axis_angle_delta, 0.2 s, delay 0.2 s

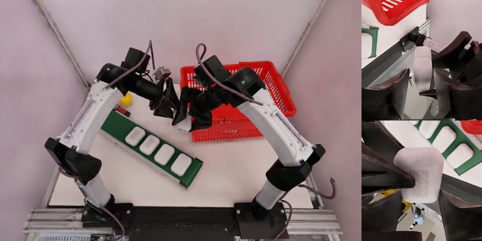R 210 -6 341, 19 58 -79, 1 -81 -59, 60. L 262 12 346, 1 -82 -57, -3 -57 82, 42. Camera -140 -8 872, 56 2 -83, 0 -100 -2

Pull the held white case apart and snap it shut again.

right position: -0.1 0.0 0.1; rotation: 0.44 -0.46 0.77 0.3; gripper: 1.8
left position: -0.3 0.2 0.4; rotation: -0.06 -0.81 0.58 1.0; gripper: 0.0
